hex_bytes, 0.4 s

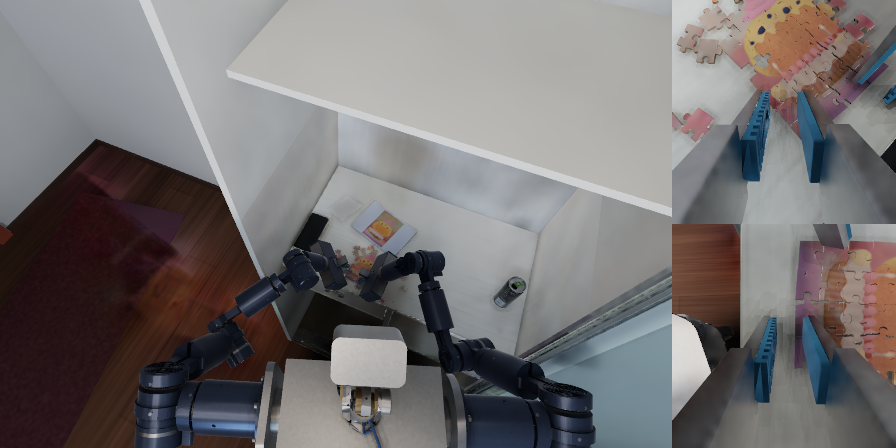R 76 1308 538, -44 88 15, 42 6 90, 16. L 30 1295 590, 54 81 25, 36 5 -93, 17. Camera 1326, -1 86 51, 100 1 0

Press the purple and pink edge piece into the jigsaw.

800800800800800800D537F080E8328007DC7EED4C
